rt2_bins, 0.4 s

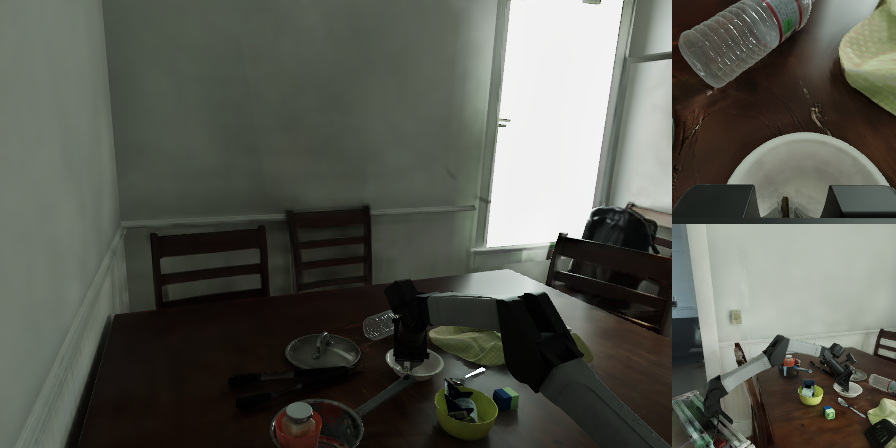R 566 -296 16, 37 -60 -71, -85 -53 0, 14. Camera 119 568 572, 60 -77 -22, -78 -62 3

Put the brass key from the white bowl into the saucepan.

0 129 128 129 128 128 128 255
